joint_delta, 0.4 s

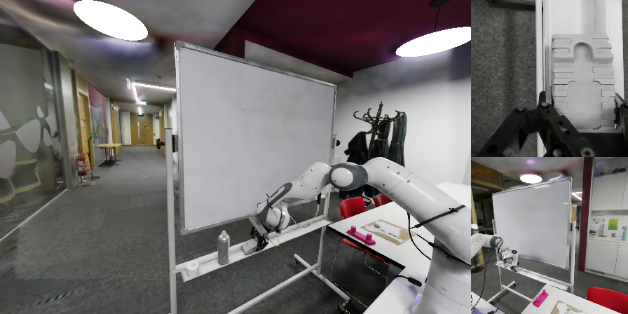R joints 13 57 7 -93 48 165 59, 688 243 -37, 25 37 -90, 97 -3 26, 56. Camera -43 806 639, 86 -49 -14, -49 -87 4

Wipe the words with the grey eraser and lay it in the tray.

R513504489508501490497460
